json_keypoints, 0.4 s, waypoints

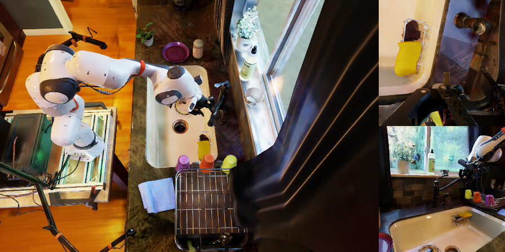R 645 63 235, 43 1 -90, 88 24 42, 44. Camera 522 -549 1284, 3 45 -89, 100 -3 2
{"arm": {"points": [593.3, 61.9, 343.4, 617.0, 55.1, 221.6, 673.4, 70.2, 248.8]}}

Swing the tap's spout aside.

{"arm": {"points": [656.9, 42.0, 339.8, 682.0, 27.1, 219.1, 731.1, 61.2, 242.1]}}
